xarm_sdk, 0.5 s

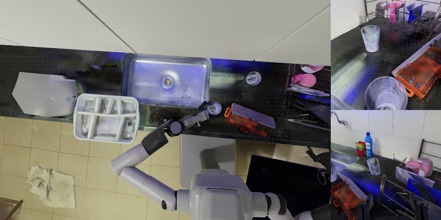R 260 -427 387, 89 37 -26, 39 -92 0, 70. L 412 15 201, 37 -76 -54, -90 -44 0, 70. Camera 436 117 1442, -2 12 -99, -1 -99 -12
right.set_servo_cartesian([259.6, -426.8, 387.3, -179.8, -75.1, 22.5])
right.set_gripper_position(850)
left.set_servo_cartesian([412.1, 15.4, 201.0, -179.9, -57.4, -64.2])
left.set_gripper_position(850)

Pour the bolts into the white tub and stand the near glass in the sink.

left.set_servo_cartesian([413.9, 12.1, 199.2, -180.1, -57.4, -64.2])
left.set_gripper_position(279)
